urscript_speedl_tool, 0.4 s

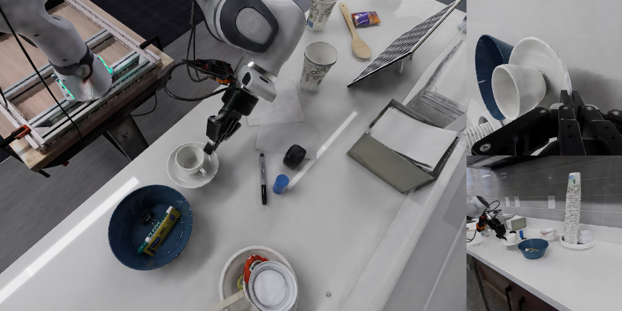R -55 539 292, -51 64 -57, 42 77 48, 6. Camera 605, 0 89 45, 100 0 0

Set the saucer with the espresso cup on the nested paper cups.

speedl(in_tool([0.001, -0.035, -0.063, 0.00, -0.10, -0.09]), a=5)
rq_move(255)
